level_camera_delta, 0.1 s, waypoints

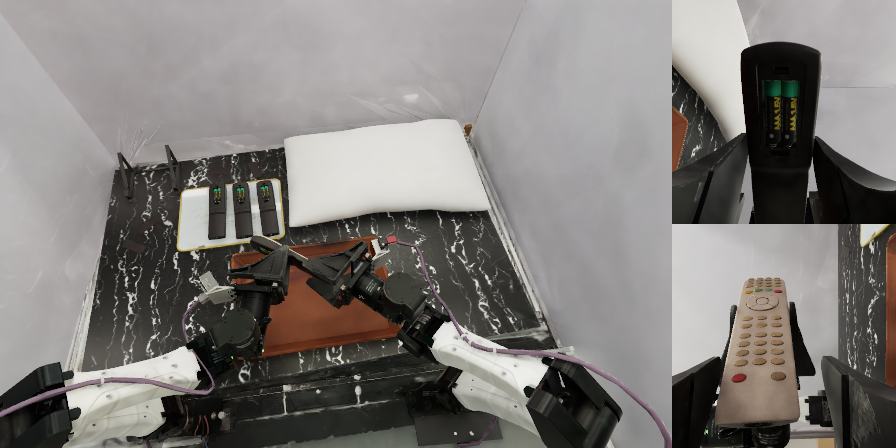R -52 689 306, -80 3 60, 2 100 -2, 82. L -118 679 335, 6 0 100, 1 -100 0, 49. Camera 917, -1 85 52, 100 1 0

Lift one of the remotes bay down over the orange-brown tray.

R501496499500500500499 L499502500499501500458
